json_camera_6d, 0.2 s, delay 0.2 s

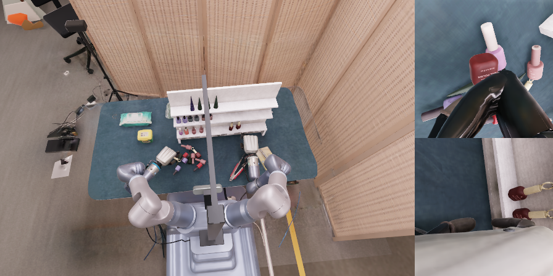R 205 18 1318, -52 -12 85, 3 -99 -12, 22, tips -11 94 114, -30 116 140, -36 77 107, -45 70 82, -59 66 70. L -190 128 1342, 49 29 82, 50 -87 1, 10, tips -2 93 108, 17 109 141, 21 79 91, 37 76 80, 50 77 62. Camera 1289, 0 -46 -89
{"right": {"position": [0.205, 0.018, 1.318], "rotation": [-0.856, 0.037, -0.515, 0.032, -0.992, -0.123], "gripper": 0.022, "thumb": [-0.011, 0.094, 0.114], "index": [-0.030, 0.116, 0.140], "middle": [-0.036, 0.077, 0.107], "ring": [-0.045, 0.070, 0.082], "little": [-0.059, 0.066, 0.070]}, "left": {"position": [-0.190, 0.128, 1.342], "rotation": [-0.715, -0.405, 0.570, 0.498, -0.867, 0.008], "gripper": 0.010, "thumb": [-0.002, 0.093, 0.108], "index": [0.017, 0.109, 0.141], "middle": [0.021, 0.079, 0.091], "ring": [0.037, 0.076, 0.080], "little": [0.050, 0.077, 0.062]}}

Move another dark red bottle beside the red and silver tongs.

{"right": {"position": [0.205, 0.018, 1.318], "rotation": [-0.857, 0.037, -0.514, 0.032, -0.992, -0.123], "gripper": 0.028, "thumb": [-0.011, 0.094, 0.114], "index": [-0.030, 0.115, 0.140], "middle": [-0.036, 0.077, 0.107], "ring": [-0.045, 0.070, 0.082], "little": [-0.059, 0.066, 0.069]}, "left": {"position": [-0.082, 0.134, 1.312], "rotation": [-0.488, -0.579, 0.654, 0.736, -0.675, -0.048], "gripper": 0.000, "thumb": [-0.002, 0.093, 0.108], "index": [0.017, 0.109, 0.141], "middle": [0.021, 0.079, 0.091], "ring": [0.037, 0.076, 0.080], "little": [0.050, 0.077, 0.062]}}
